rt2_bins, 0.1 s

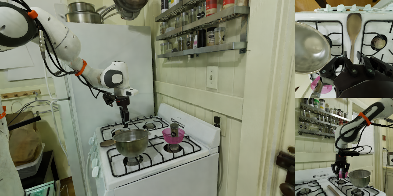R 470 272 138, 1 1 -100, 4 100 1, 39. Camera 273 -532 468, 38 90 -22, 91 -40 -6

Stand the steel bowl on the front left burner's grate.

0 127 118 134 129 128 128 144
